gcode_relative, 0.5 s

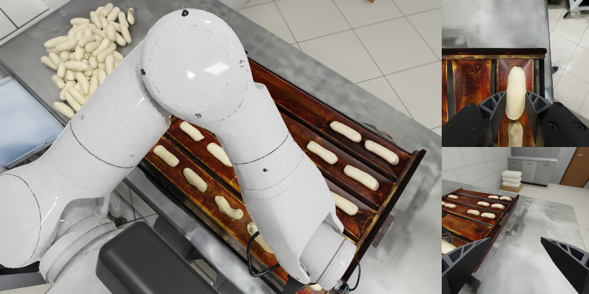R 259 -418 243, 75 29 -59, 37 -93 1, 89. L 212 -182 118, 0 -28 -96, -100 1 0, 31. Camera 113 -13 787, 29 25 -92, 65 -76 0

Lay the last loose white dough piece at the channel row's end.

T2 G91 G1 X-0.3 Y0.2 Z-23.2 A0.0 B0.0 C0.0 S28.6
